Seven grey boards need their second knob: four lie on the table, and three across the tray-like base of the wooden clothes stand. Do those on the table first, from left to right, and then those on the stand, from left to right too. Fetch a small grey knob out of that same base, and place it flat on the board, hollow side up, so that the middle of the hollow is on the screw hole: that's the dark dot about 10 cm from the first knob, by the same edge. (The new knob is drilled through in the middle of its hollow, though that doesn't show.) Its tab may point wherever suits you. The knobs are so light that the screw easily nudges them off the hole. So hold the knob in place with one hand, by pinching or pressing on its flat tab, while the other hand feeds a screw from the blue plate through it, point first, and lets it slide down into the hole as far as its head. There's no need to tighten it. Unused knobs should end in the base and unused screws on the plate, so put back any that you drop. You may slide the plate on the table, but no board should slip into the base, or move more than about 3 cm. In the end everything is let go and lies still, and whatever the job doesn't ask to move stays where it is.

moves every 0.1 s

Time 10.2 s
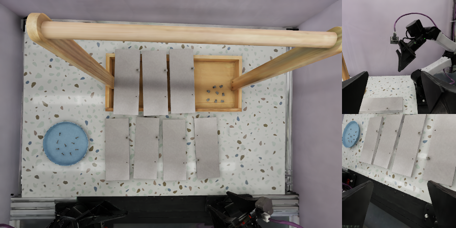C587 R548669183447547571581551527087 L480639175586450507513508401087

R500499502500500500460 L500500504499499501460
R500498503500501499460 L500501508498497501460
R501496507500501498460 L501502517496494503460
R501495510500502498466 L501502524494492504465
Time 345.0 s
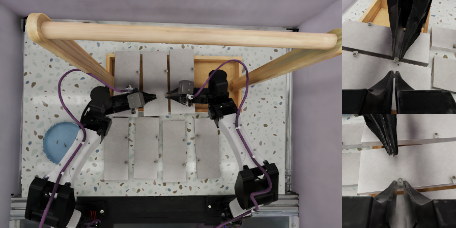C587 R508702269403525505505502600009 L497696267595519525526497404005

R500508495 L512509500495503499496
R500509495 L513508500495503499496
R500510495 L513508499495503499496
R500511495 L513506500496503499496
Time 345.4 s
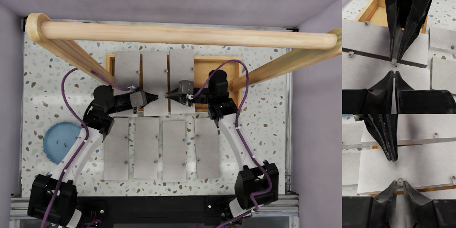C587 R508702269403525505505502600009 L499698267595519523525494403005

R500511495 L511506501496503499496
R500511495 L509505501496503500496
R500511495 L507505501497502500496
R500511495 L507505500497502500496
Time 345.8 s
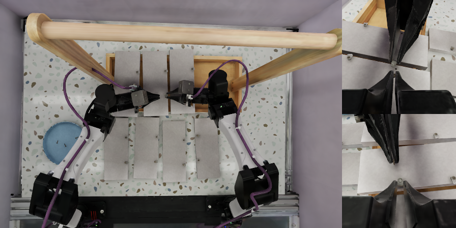C587 R508702269403525505505502600009 L500697267596518522524493403005

R500511495 L506507499497502500496
R500511495 L506507499497502500496
R500511496 L506506499497502500496
R501510496 L504504499
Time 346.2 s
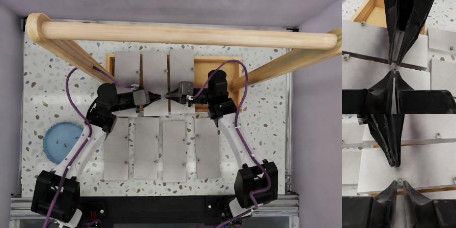C587 R508703268403524503503501600009 L501699267596519520522491403005

R501507497
R501504497
R501503497
R501503497
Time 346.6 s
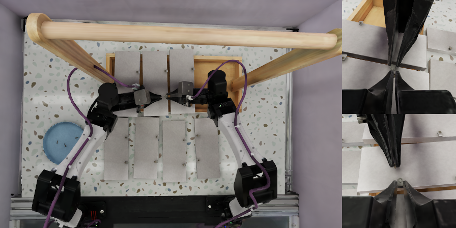C587 R508704268403524503503502600009 L501699266596519520522490403005

R501503498
hold
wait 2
L501499501
L502499501
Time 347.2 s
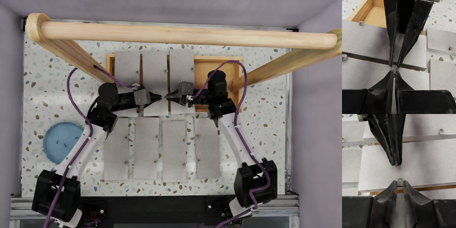C587 R508705268403524502503503600009 L501699267596519520522490403005

R500501500 L506500502
L508501502
L509503502
R499501501 L509505501
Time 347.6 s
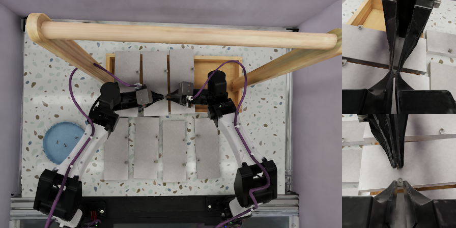C587 R508705267403524502503503600009 L504699267597518519521491403005

L509505502
R499501501 L507504503
L506504505
L504504505501497501496
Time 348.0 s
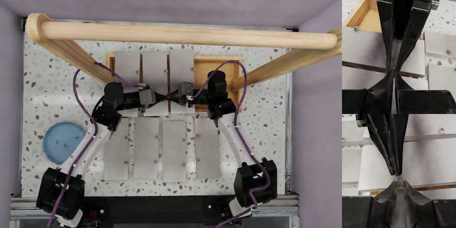C587 R508705267403524502503504600009 L506699266597518517519490402005

L502504506501497501496
L501504505501496501496
L501503505501497501496
L501502505501497501496
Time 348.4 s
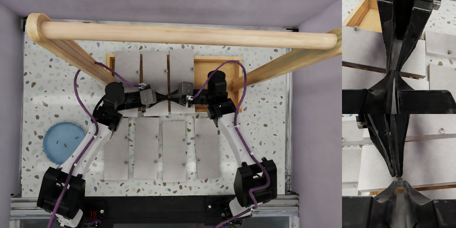C587 R508705268403524502503503600009 L506700266597519518520490403005

L501503505501497500496
L500502504
L500501504
L500500502
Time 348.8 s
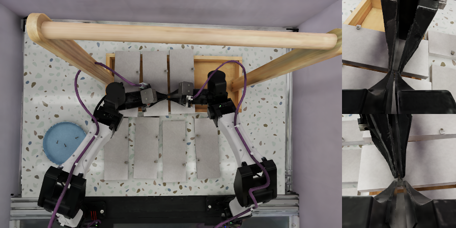C587 R508705268403524502503503600009 L506700268596519520522490403005

hold
hold
hold
L500501498
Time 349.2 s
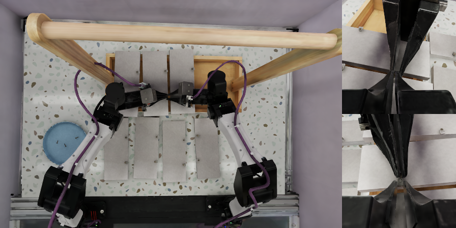C587 R508705268403524502503503600009 L506700268596518521522491403005

L500502498
L500502498
L500502498
L499502498
L499502498
L499502498
L499502498
L499502498
L499503498
L499503498
L500502499
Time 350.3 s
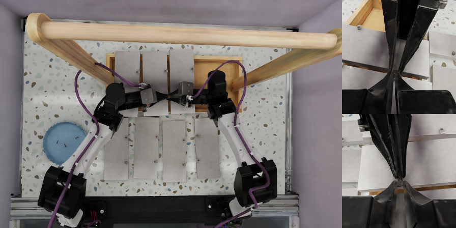C587 R508705268403524502503503600009 L506701268596519520522490403005

L500502500
L500503500
L500504500
L500504500
L500504500
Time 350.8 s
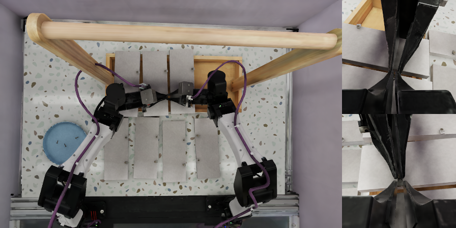C587 R508705268403524502503503600009 L506701267596519520522490403005

L500503500
hold
hold
hold
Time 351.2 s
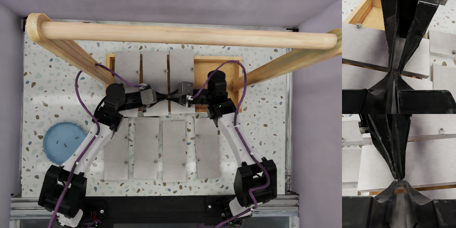C587 R508705268403524502503503600009 L506702267596519520522490403005

L500501501
hold
L500500501
L501499502
hold
